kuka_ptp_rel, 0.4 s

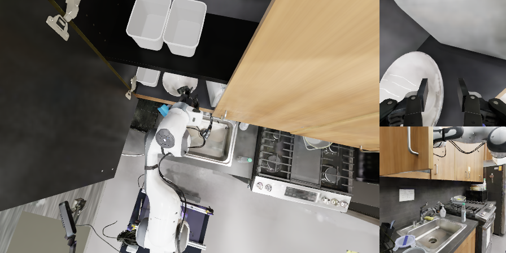R joints 17 6 -11 -78 -13 135 57, 754 59 665, 78 -7 -63, -48 -71 -51, 42. Camera 460 -4 1379, 18 5 -98, 27 -96 0

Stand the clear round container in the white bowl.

PTP_REL {A1 0.42, A2 -9.22, A3 2.40, A4 -9.92, A5 -6.21, A6 -0.52, A7 3.03}
GRIP(41.5)
